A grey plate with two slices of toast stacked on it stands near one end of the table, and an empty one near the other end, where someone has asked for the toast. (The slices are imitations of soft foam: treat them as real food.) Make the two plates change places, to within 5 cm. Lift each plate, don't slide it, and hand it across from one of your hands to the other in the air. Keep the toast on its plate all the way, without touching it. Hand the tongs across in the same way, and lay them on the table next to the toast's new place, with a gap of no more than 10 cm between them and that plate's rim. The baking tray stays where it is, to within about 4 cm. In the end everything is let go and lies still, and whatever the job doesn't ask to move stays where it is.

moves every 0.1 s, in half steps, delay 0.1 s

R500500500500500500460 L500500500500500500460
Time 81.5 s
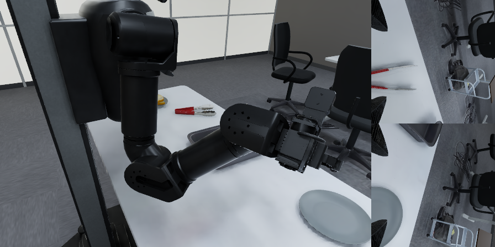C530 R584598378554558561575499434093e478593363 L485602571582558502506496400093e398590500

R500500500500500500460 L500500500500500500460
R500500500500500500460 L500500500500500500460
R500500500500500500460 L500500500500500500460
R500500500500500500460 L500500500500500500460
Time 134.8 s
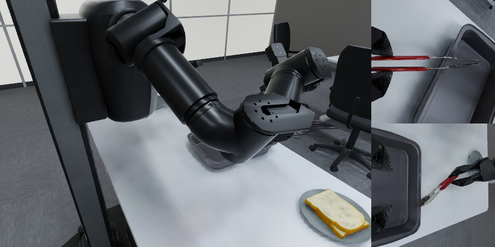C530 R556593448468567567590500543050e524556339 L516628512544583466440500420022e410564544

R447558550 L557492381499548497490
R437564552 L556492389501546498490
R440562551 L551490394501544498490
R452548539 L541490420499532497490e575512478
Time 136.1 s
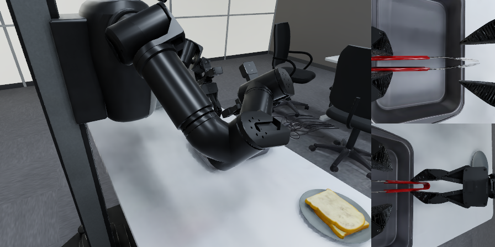C530 R541610462467567567590500544050e520566346 L532627480525583450410500456022e439567541

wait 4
R496520509
R489540519500498500500
R482556524
R481560526499496502500
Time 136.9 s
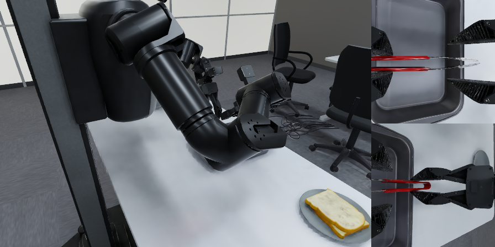C530 R540614465467566567590499544050e520568348 L532627480525583450410500456022e439567541

R482550524
R485540522
R490530520
R490528520
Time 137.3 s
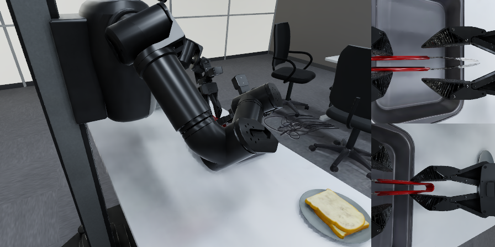C530 R537624470466566566589500546050e519572352 L532627480525583450410500456022e439567541

R495516511500500500460
R498504504500500500460
R502500501498500499460
R502500501498500499478
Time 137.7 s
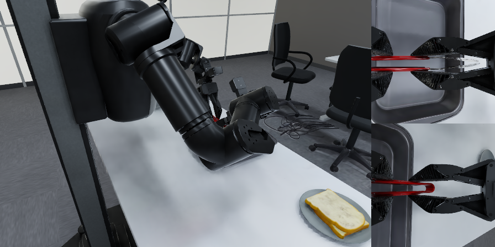C530 R536627472466567566589500546024e518574354 L532627480525583450410500456022e439567541

R503500499501500498478
R503500499501500498478
hold
hold
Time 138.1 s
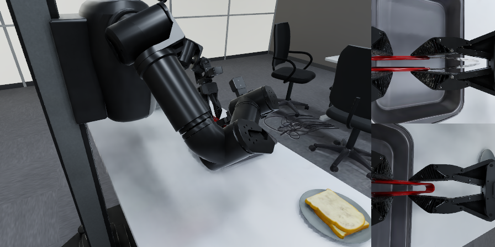C530 R536627472466567566589500546024e518574354 L532627480525583450410500456022e439567541

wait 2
L500500500500500500525
L500500500500500500525
L500500500500500500521
L500500500500500500508
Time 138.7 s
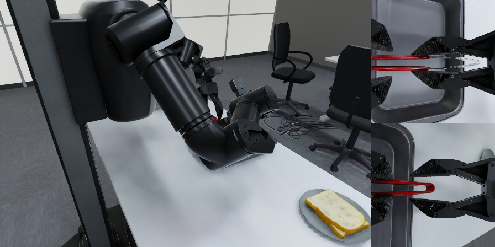C530 R536627472466567566589499546024e518574354 L532627480525583450410500456040e439567541

hold
hold
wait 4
L495482511
L489462523
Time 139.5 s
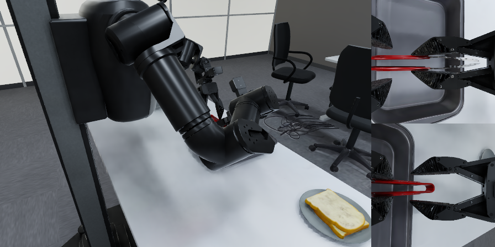C530 R536627472466567566589499546024e518574354 L531626480524583449410500456044e439567541

L482438551501498498513
L473426569501498498513
L469426587501498498533
L466430590501498498527
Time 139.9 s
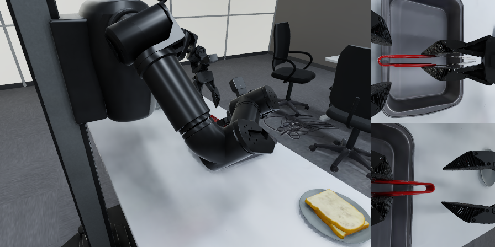C530 R536627472466567566589500546024e518573354 L526614490524582448410499457058e433560547

R511500481500508500490 L473448574503498499529
R523500462500516500490 L479464552503498499517
R544504428499530502490 L491482524500498500510e483494503
R556504407499540502490 L497496510e495506497
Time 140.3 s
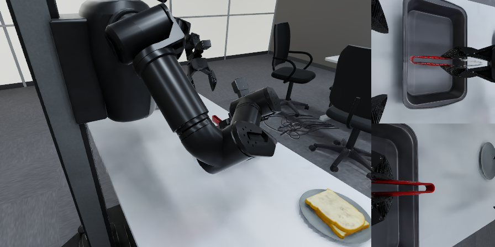C530 R540626467472566570593499538024e516572348 L521604502525583449410500456089e425552552

R564506391497544501490
R562504390499544502490
R563506388499544502490e430480433
R561508387497546501490e426488446
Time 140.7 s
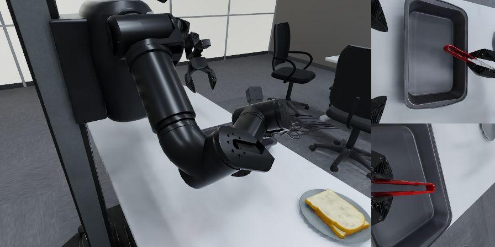C530 R554626446495566575600500507024e506566332 L520604503525582449410500456092e424553552

R562506390499548502490
R563504388500546500490
R564506386498546499490
R561506387499546502490
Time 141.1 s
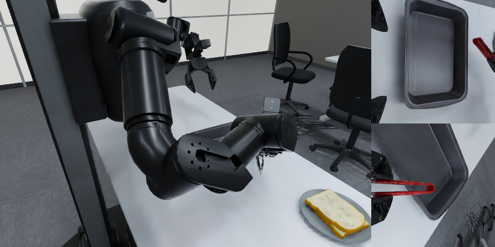C530 R568626424521566572596499473024e492564324 L520604503525582449410500455092e424553552

R556518398499542502490e439526506
R555530404499540502490e447534517
R533556440502524501490
R517574470500510500490
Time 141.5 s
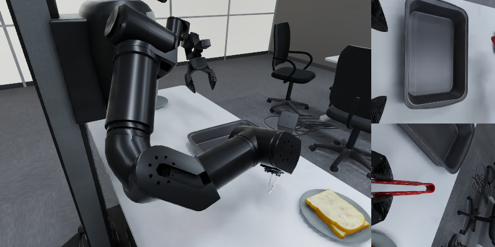C530 R580631405540566563585500447024e482568324 L520604503525582449410500455092e424553552

R498584490
R498576499
R498556499
R496540498
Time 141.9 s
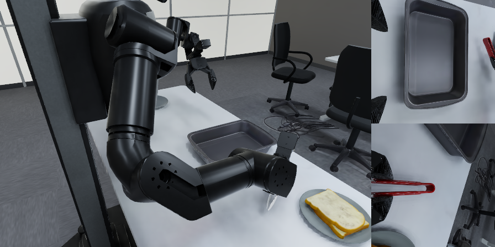C530 R581645403541567562583500445024e481572328 L520604503525582449410500455092e424553552

R500528500e495516515
R498528499e495516515
R499516502
R500506500
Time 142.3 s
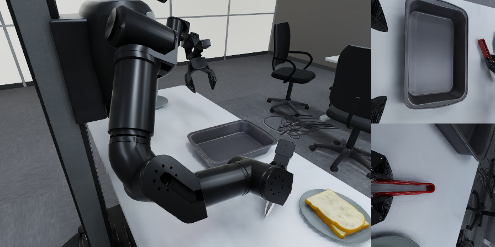C530 R581651403541567562583500445024e480575331 L520604503525582449410500455092e424553552

hold
hold
hold
R498500499500500500540
R498500499500500500540
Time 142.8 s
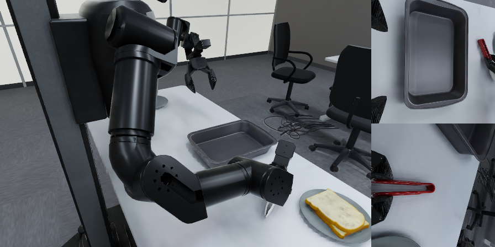C530 R581651403541567562583500445025e481575331 L520604503525582449410500455092e424553552

R498500499500500500540
R500500500500500500540
R500500500500500500528
R498500499500500500517
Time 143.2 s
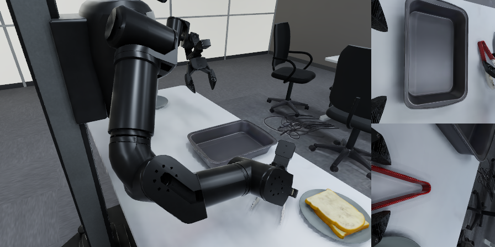C530 R581651403541567562583500445076e480575331 L520604503525582449410500455092e424553552

R500500500500500500506
hold
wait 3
R500484500
R500468500
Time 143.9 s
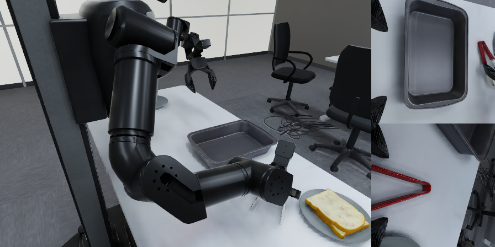C530 R580651403541567562583500444088e480575330 L520604503525582449410500455092e424553552

R495446496
R490434489
R469426472
R449426458
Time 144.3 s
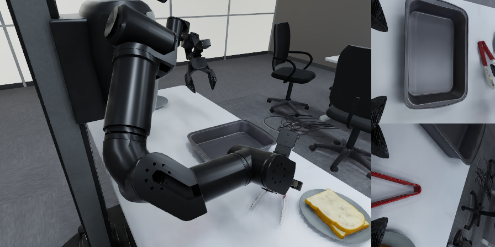C530 R578639402541566562583500444088e477571327 L520604503525582449410500455092e424553552

R442436454498500499504e429466472
R445442458e430472484
R460458467
R474470476
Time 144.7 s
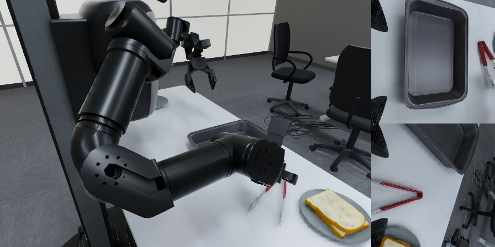C530 R568626394542566562583500445090e465565322 L520604503525582449410500455092e424553552

R486486489
R495498496
hold
hold
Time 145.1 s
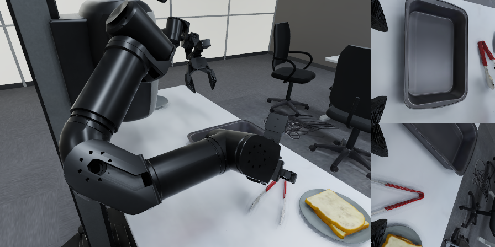C530 R566624392542566562583499445091e462563321 L520604503525582449410500455092e424553552

hold
hold
hold
hold
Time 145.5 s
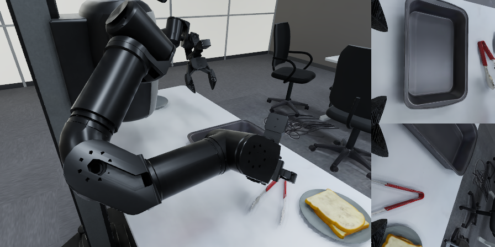C530 R566624392542566562583499445091e462563321 L520604503525582449410500455092e424553552

hold
hold
hold
hold
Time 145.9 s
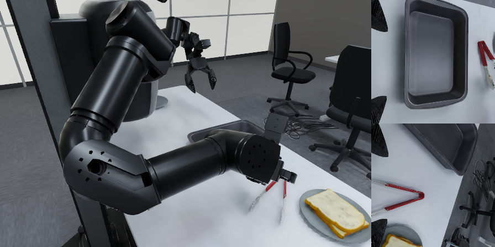C530 R566624392542566562583499444091e461562321 L520604503525582449410500455092e424553552

hold
hold
hold
hold
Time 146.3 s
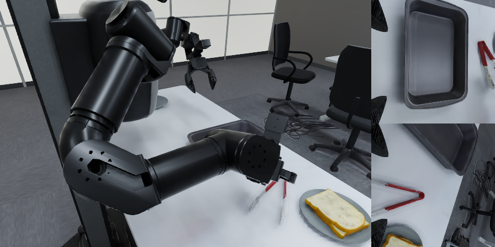C530 R566624392542566562583500444091e461562321 L520604503525582449410500455092e424553552

done
